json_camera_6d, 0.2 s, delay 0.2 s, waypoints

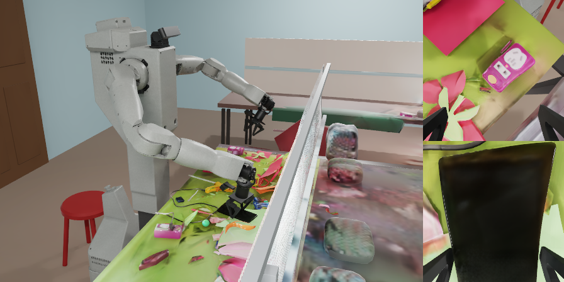R 116 312 1653, -15 88 44, 62 -26 74, 83. L 236 -57 2321, -54 84 0, -47 -31 83, 89. Camera 881, 0 -94 -34
{"right": {"position": [0.116, 0.312, 1.653], "rotation": [-0.770, -0.388, 0.506, 0.619, -0.262, 0.741], "gripper": 0.083}, "left": {"position": [0.236, -0.057, 2.321], "rotation": [-0.693, -0.450, -0.563, -0.473, -0.306, 0.826], "gripper": 0.089}}

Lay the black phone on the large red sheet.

{"right": {"position": [0.126, 0.246, 1.660], "rotation": [-0.766, -0.372, 0.525, 0.629, -0.261, 0.732], "gripper": 0.065}, "left": {"position": [0.237, -0.058, 2.321], "rotation": [-0.693, -0.447, -0.566, -0.476, -0.306, 0.825], "gripper": 0.090}}
